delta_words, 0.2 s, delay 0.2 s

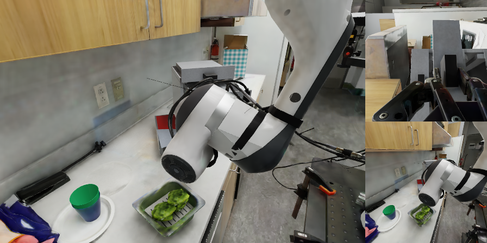R 124 233 565, 41 1 91, -1 100 0, 30. Camera 545, -1 47 88, 100 3 0

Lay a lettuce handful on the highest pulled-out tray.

R left 45 down 2 near 33 cw 6 tipleft 7 open 42
